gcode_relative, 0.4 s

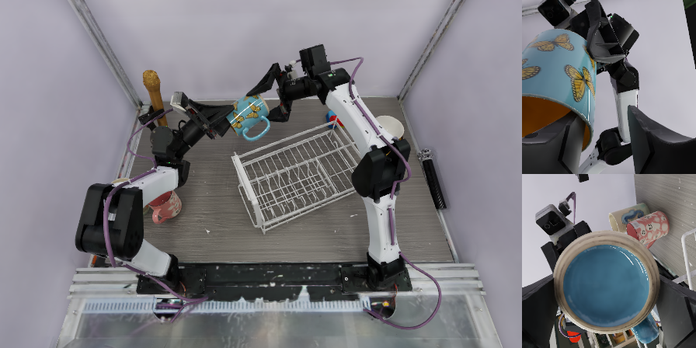R 439 36 290, 15 90 -41, -22 -37 -90, 84. L 386 108 323, 63 -72 28, -26 14 95, 41. Camera -113 16 856, 49 2 -87, -1 -100 -2

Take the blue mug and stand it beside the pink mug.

T1 G91 G1 X0.0 Y0.0 Z0.0 A0.0 B0.0 C0.0 S60.2
T2 G91 G1 X1.9 Y-0.2 Z-8.4 A0.0 B0.0 C0.0 S41.8
